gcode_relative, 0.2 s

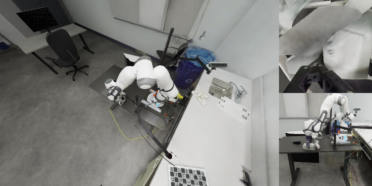R 251 -492 38, 0 0 -100, 97 -25 0, 69. Camera 525 22 976, -45 -27 -85, -53 85 1

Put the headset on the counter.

G91 G1 X-0.4 Y-0.1 Z9.1 A0.0 B0.0 C0.0 S29.8
